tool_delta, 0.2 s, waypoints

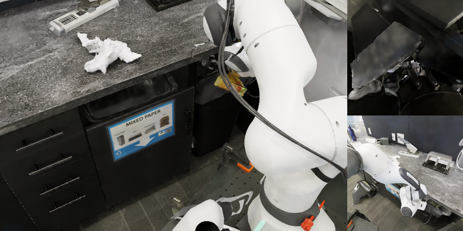R 154 973 1124, -47 60 65, -83 -54 -11, 24. Camera 812, 0 75 66, 100 0 0

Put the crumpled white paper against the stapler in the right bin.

R484501531495492495482
